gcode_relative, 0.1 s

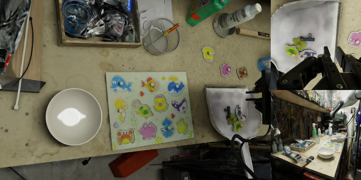R 514 -544 134, 7 -16 -98, 100 -5 8, 19. Camera 444 203 715, 13 -48 -87, -6 -88 48

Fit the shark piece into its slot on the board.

G91 G1 X-12.9 Y-14.7 Z-3.4 A1.6 B1.0 C-2.1 S19.4
